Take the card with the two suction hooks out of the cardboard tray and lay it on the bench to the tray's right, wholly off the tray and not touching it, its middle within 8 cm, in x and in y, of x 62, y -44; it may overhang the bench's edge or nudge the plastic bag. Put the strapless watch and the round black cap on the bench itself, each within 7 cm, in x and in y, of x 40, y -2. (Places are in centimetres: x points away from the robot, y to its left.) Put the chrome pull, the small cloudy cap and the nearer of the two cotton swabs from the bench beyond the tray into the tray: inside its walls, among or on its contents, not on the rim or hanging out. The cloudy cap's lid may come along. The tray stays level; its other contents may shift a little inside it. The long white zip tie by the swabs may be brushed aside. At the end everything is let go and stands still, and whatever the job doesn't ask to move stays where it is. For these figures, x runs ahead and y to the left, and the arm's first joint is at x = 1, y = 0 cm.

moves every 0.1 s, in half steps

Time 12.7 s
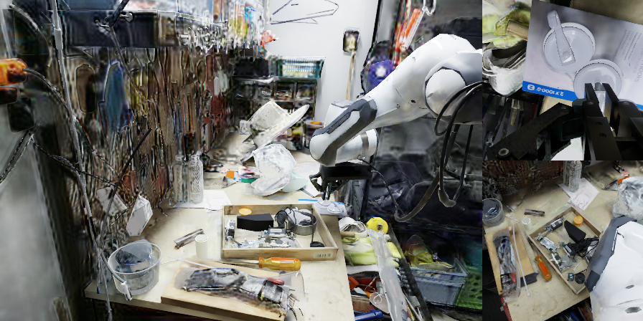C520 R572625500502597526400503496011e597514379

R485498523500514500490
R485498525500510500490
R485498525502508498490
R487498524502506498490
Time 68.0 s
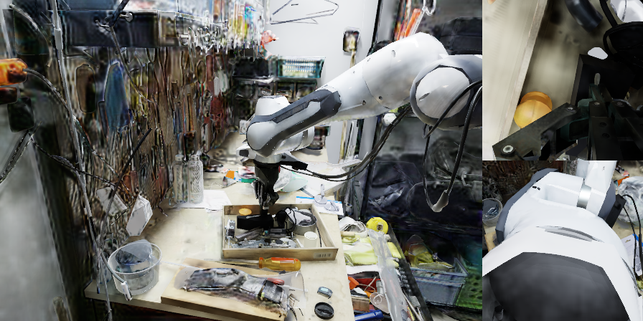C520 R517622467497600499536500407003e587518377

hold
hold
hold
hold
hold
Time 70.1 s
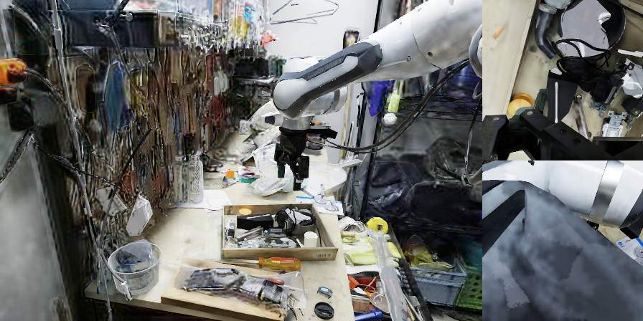C520 R533598462496600500536501407088e598501364

R504498494
R502496496
R502496496
hold
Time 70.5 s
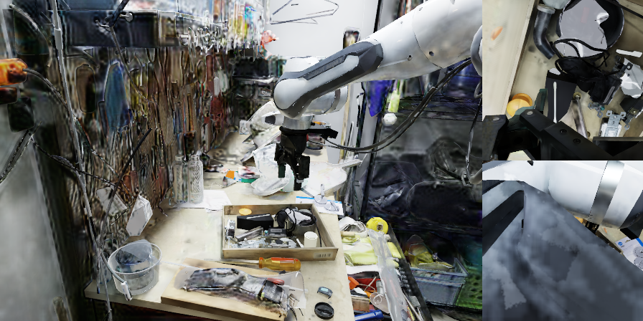C520 R534597462496600500536501407088e598501364

hold
hold
hold
hold
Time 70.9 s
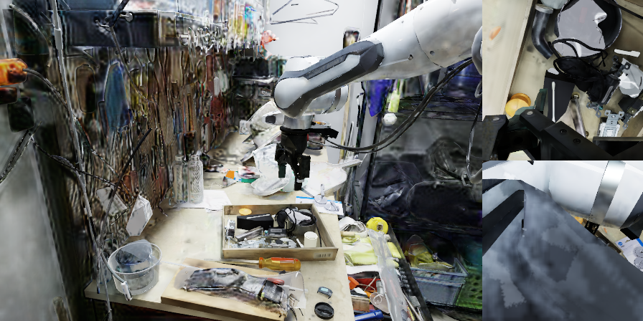C520 R534597461496600499536501407088e598501364

hold
hold
hold
hold
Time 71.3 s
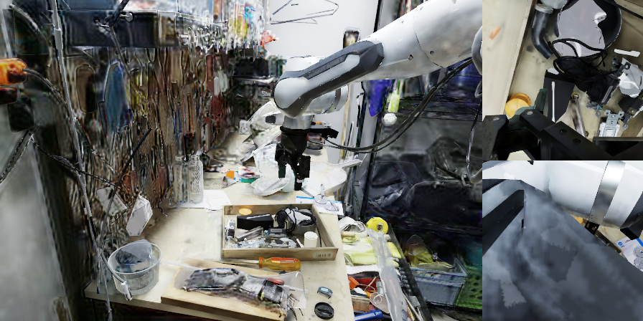C520 R534597461496600499536501407088e598501364

hold
hold
hold
hold
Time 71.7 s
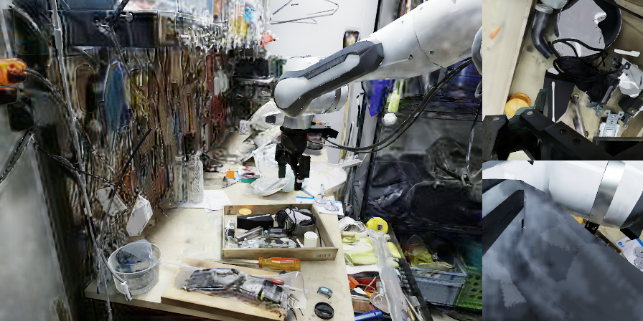C520 R534597461496600499536501407088e598501364

hold
hold
hold
hold
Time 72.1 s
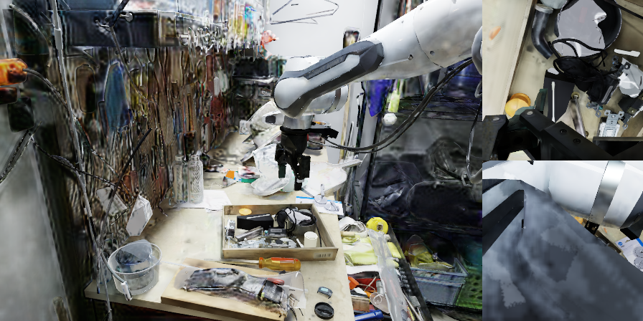C520 R534597461496600499536501407088e598501364

done
